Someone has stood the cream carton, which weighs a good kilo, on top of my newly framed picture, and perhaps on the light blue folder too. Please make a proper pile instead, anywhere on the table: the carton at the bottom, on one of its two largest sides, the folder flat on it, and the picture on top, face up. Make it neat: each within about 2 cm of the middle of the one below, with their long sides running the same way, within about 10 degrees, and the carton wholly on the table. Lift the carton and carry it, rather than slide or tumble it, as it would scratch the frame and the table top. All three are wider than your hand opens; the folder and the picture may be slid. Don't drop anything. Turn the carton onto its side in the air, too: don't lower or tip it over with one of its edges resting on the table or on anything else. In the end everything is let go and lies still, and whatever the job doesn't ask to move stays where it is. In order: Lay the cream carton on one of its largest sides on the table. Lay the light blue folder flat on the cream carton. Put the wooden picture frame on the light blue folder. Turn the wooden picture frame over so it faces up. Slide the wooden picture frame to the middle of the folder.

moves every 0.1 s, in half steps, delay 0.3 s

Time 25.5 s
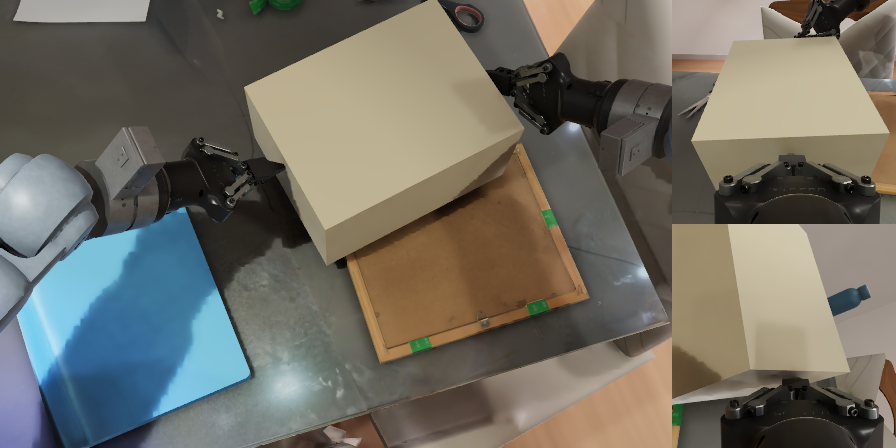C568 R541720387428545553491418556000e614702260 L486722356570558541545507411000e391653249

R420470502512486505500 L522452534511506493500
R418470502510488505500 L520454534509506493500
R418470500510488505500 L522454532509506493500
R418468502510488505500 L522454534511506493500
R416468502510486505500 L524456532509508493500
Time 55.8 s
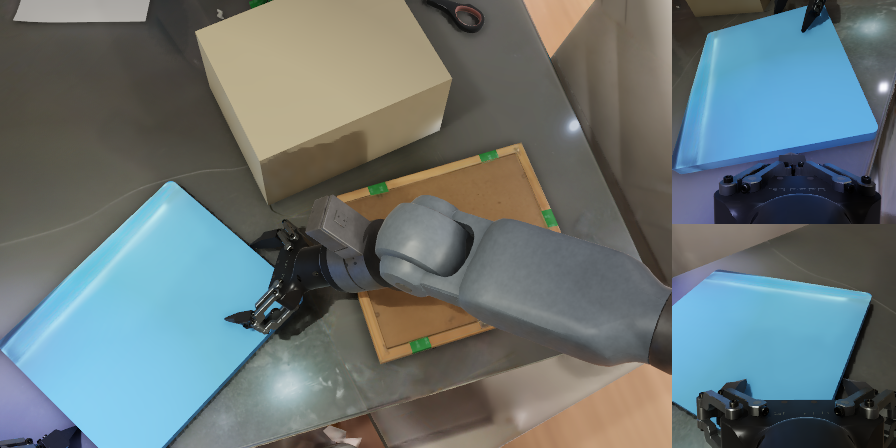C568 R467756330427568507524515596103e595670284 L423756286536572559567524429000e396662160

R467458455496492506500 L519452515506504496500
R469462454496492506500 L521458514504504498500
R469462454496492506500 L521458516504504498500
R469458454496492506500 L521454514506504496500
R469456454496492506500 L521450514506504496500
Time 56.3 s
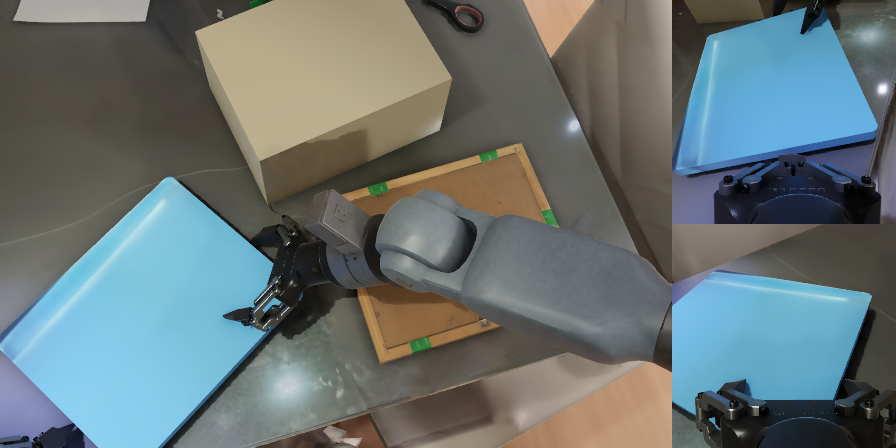C568 R467752330427568507524515596104e596669283 L423752287537572559566524429000e397661159

R469456454496492506500 L521452514504504496500
R471456456496492506500 L521452514504506496500
R471466456496490506500 L521462514506506496500
R471466454496492506500 L519464513506504496500
R471462452494492506500 L519458511504504496500
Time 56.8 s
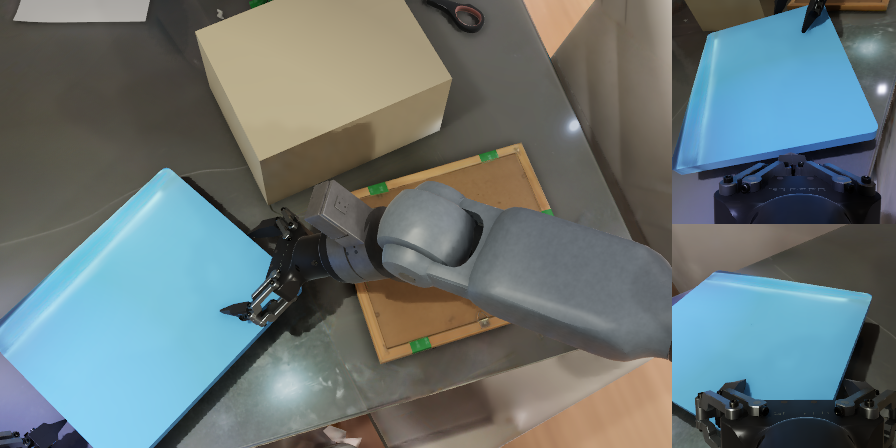C568 R467745330427568508524515596104e598666283 L423745287537572558566524429000e398660157

R471456454496492506500 L517452513504506498500
R471456454496492504500 L519454513504506498500
R471458454496494504500e496468506 L519456511506504496500
R471458454496494506500e496466504 L519454511506506496500
R473460452496492506500 L519454511504506496500
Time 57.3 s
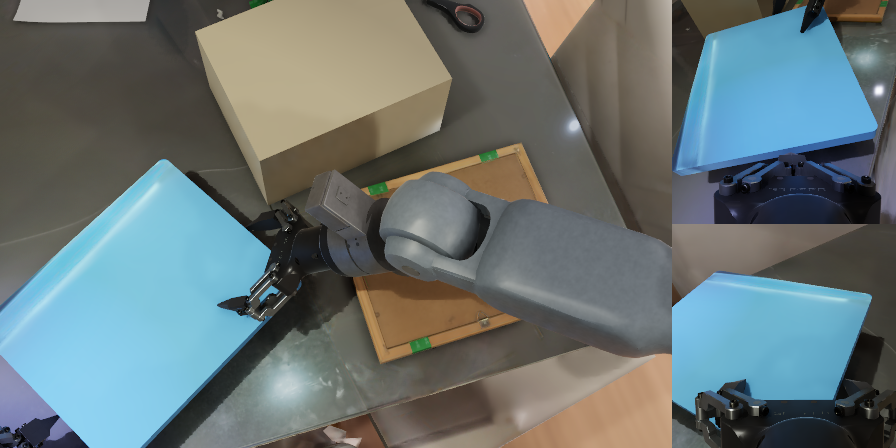C568 R467738330427568508525515596104e600663283 L423739287538572558565524428000e399659156

R473472454496492504500 L519466511504504498500
R473472454496492504500 L519468511504506498500
R473464454496492504500 L519460509504506496500
R475458456496492506500e496464502 L517454513504506496500e500510502
R473458454496492506500e494460502 L517456511504506498500
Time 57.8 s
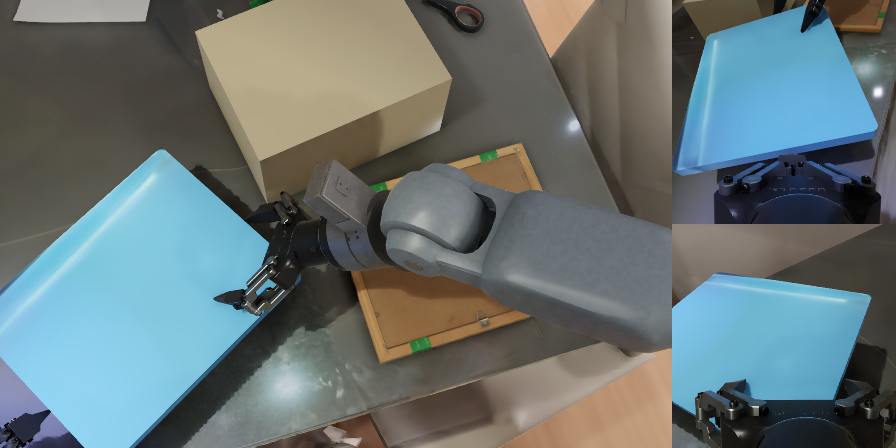C568 R467732330427568510527515595104e601656284 L422733287538572557564524427000e399659155

R475462454496494504500 L515454515506504498500
R475464454496494504500 L517456513506504496500
R477462454496492504500 L517456511504506496500
R475470456496492504500e492468501 L517464511504506498500
R479470460496494504500e492464501 L519464517504506498500
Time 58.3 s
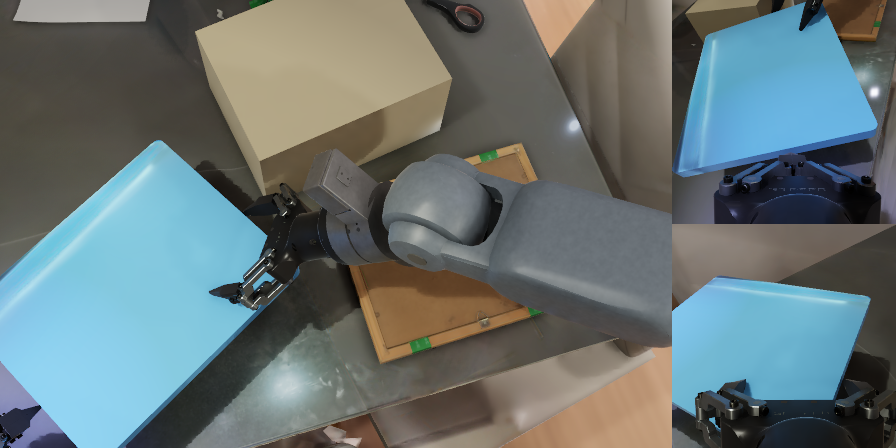C568 R467724329427567511528516595104e601650284 L422726288539572557563524426000e399660155

R483470463498494502500 L523464520504506496500
R482468467498494504500 L522460524504506496500
R483468465496494504500 L520458522504506498500
R483464465496494504500e494466498 L520456524504508498500
R482462467496494504500e494460496 L520458524504508496500
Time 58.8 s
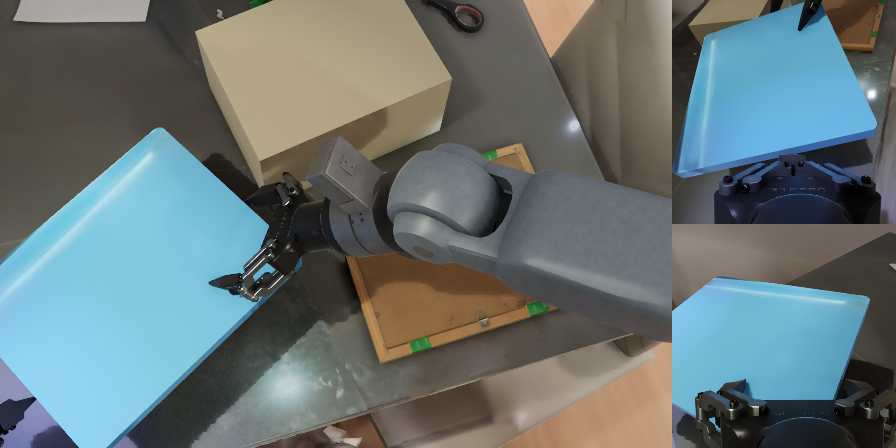C568 R468718330427567512530515594104e602643283 L423720289540572556562524425000e398660157

R481476462496492504500 L519470517504504496500
R483486465496492504500 L520478522504504498500
R490488471494494504500 L526478528504506498500
R492484477494494504500e494474498 L530474534504508498500
R489484479496494504500e492472497 L528474534504506496500
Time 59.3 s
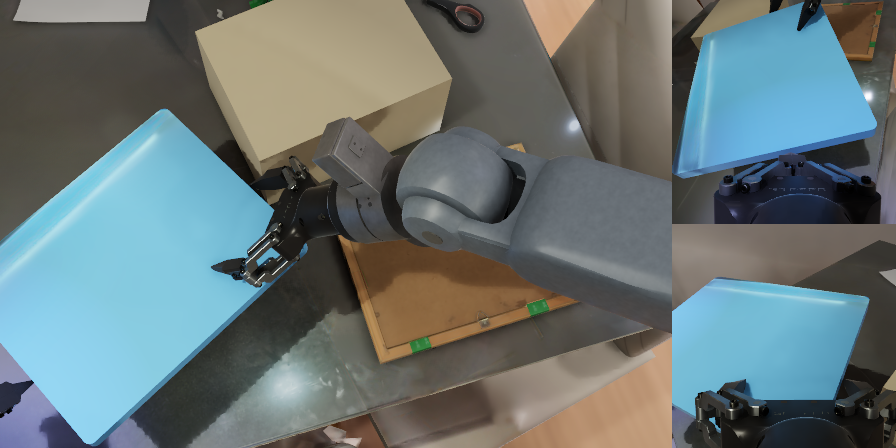C568 R470712332427567514532515594104e603638282 L424714292542572555560523423000e396660160

R489482481496494504500 L528474534504506496500
R489486479494494504500 L528476534504506498500
R486486475494494504500 L526476528506506498500
R486490475496494506500 L526480528504506496500
R488492477496494506500e494484498 L528484532504508496500
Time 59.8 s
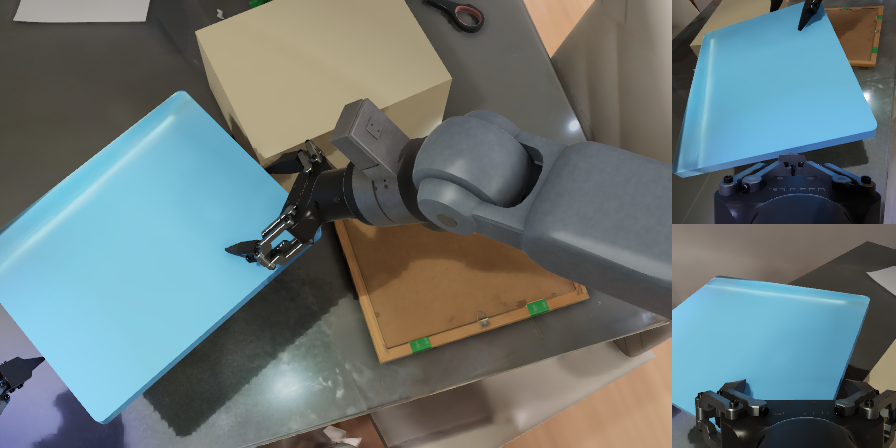C568 R474710337428568516534515593104e604634281 L427712298543573553558523422000e392659167

R489494481494494504500e492482499 L530484534504508498500
R487494481496494504500 L530484532504506498500
R487494483496494504500 L530486532504506496500
R489496481496494504500 L532486532504506496500
R489496483494494506500 L532484532504506496500
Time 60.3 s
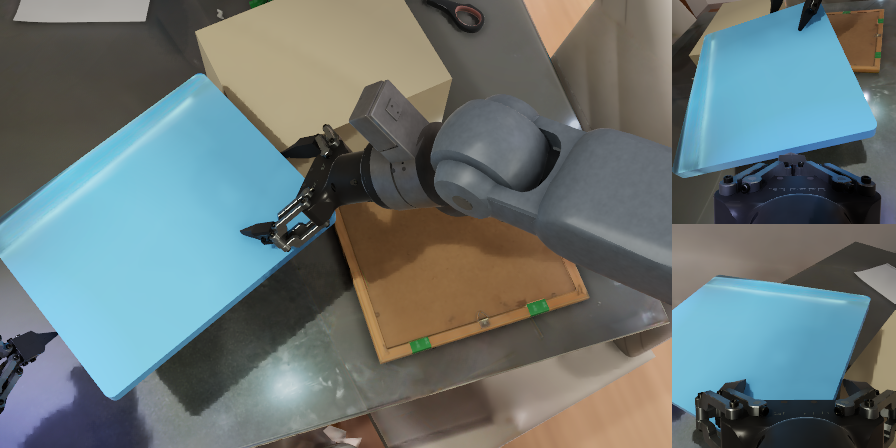C568 R478710342428567518537515592104e604632280 L430711304544573553555524420000e388659174

R482494475494492506500 L528484524502506496500
R482494477496494504500e490488501 L526486524502506498500e490486529
R483494479496494504500e490486501 L530486528504506498500e490486533
R485494483496494504500 L532486532504506498500
R483494483496494506500 L532486532504506496500
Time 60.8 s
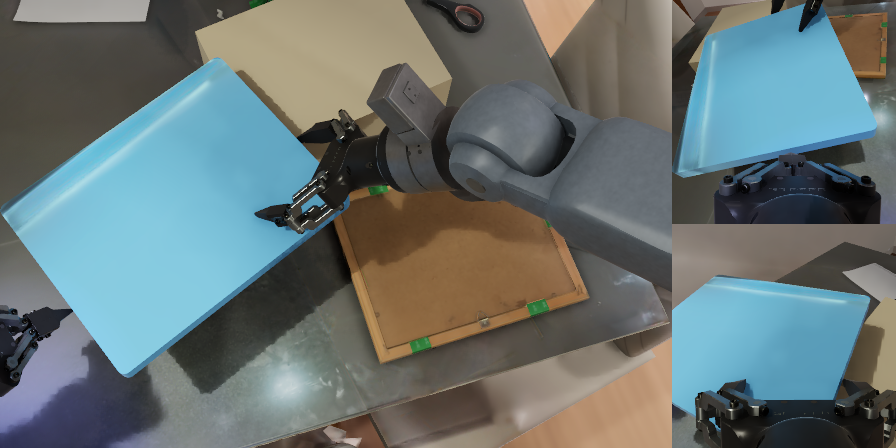C568 R482710346429567519539515591104e605632280 L433711310546572552554524419000e386658181

R483494483496494506500 L532486530502508496500
R485494483496492506500 L532486530502508496500
R485494483496492506500 L532486530502506496500
R480496476494494506500 L528486524504506496500
R478496476494494504500 L528486524504506498500
